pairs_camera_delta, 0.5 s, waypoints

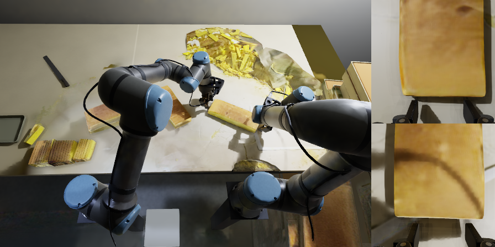R 405 9 1126, -24 39 89, 46 -76 46, 58. L 130 -113 1193, 21 60 77, -45 76 -47, 58. Camera 988, 2 -51 -86

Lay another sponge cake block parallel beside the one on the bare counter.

R: position x=-1 y=+3 z=+1 rotation rx=-0.2 ry=+0.0 rz=+0.1 grip=+1 | L: position x=+0 y=+2 z=+4 rotation rx=-0.1 ry=+0.0 rz=+0.1 grip=+1
